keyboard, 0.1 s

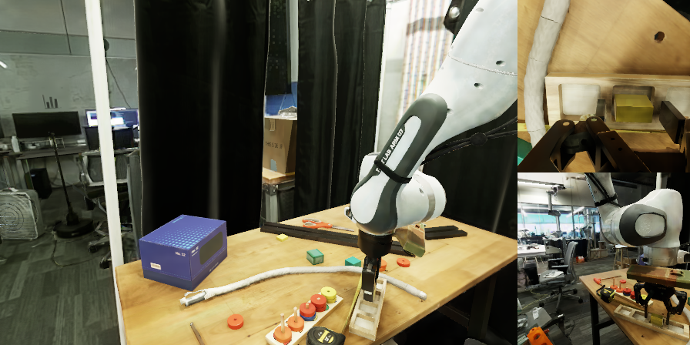R 260 463 621, 0 100 0, -48 0 -88, 52. Camera 486, -1 24 97, 100 3 0

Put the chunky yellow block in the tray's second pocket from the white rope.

> x1
